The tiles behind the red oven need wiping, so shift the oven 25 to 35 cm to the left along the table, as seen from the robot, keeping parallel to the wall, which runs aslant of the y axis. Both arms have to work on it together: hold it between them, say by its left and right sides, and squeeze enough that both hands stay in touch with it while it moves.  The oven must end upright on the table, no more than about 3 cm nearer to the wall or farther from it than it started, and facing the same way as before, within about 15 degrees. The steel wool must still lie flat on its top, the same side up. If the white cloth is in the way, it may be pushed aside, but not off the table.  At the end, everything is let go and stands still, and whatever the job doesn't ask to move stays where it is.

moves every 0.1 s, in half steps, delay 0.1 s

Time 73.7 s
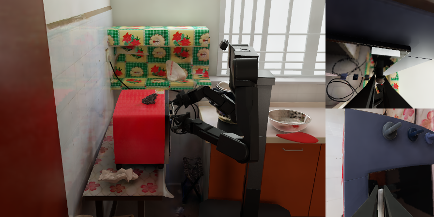C520 R511670730421542545545589494009e610683733 L512670674427494568495401486011e585672574

R499494496e496498513 L500496502
R501496496e499502482 L500496502
R499494496e496498515 L500496502
R501496494e499502480 L502496502
R499494496e496498513 L500496502
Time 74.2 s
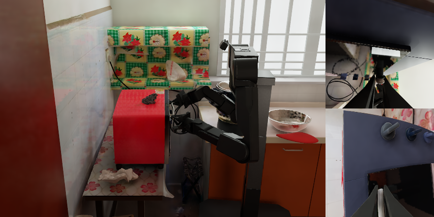C520 R511670730421542545545589494009e610683732 L512670674427494568495401486011e585672574

R501496494e499502480 L502496502
R499494496e496498513 L502496502
R501496494e499502480 L502496502
R499494496e496498513 L500496502
R499496494e499502480 L502496502
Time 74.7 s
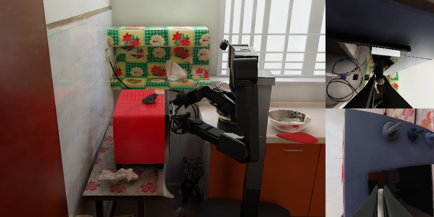C520 R511670730422542545545589494009e610683733 L512670674427494568495401486011e585672574

R499494496e496498513 L500496502
R501496494e499502482 L502496502
R499494496e496498513 L502496502
R499496496e499502480 L502496502
R499494496e496498513 L500496502
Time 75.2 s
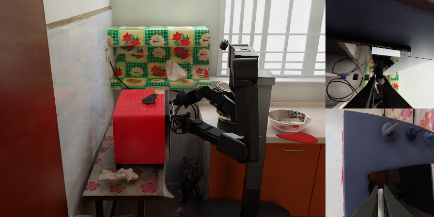C520 R511670730421542545545589495009e610683732 L512670674427494568495401486011e585672574

R501496494e499502482 L502496502
R499494496e496498513 L502496502
R501496494e499504480 L502496502
R499494496e496498513 L500496502
R501496494 L502496502
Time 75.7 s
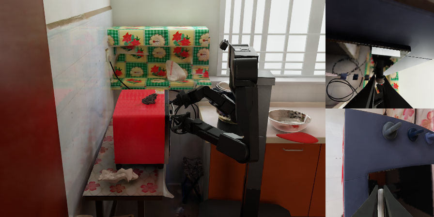C520 R511670730422542545545589494009e610683733 L512670674427494568495401486011e585672574

R499494496 L500496502
R500494498 L500496502
R500494498 L500496502
R500494498 L500496502
R500494498 L500496502
R499494496 L500496502
R499494496 L500496502
R500494498 L500496502
R500494498 L502496502
R500494498 L500496502
R499494496 L502496502
R499494496 L500496502
R498494500498504502491 L503496506
R497494505498510502491 L506498511502502500490
R497494505498516502491 L505498509
R496494501496520503491 L505498509
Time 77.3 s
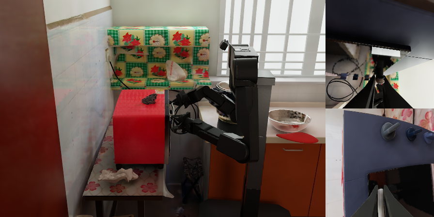C520 R512670730423543547545589493009e609683733 L512670674427494568495401486011e585672574

R488482490495510507491 L510490511
R481470480493500511491 L514484512506504501490
R476462475492496515491 L518478514506506503490
R471454466490494518491 L520474515508506503490
R468448460491492519491 L525470517508506503490
